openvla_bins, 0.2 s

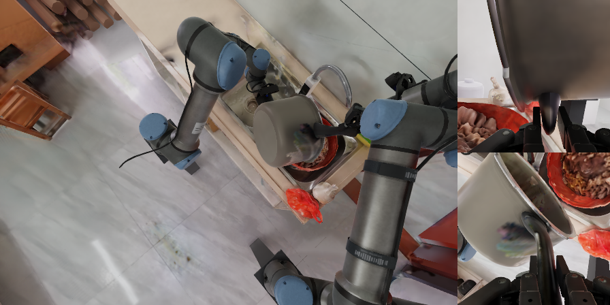R 339 -68 684, -42 21 88, 83 47 29, 21. L 215 -108 1033, 34 90 -28, -93 29 -21, 19. Camera 1819, 0 -22 -97

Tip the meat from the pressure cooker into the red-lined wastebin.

120 127 126 131 133 124 1 126 126 128 130 132 125 0
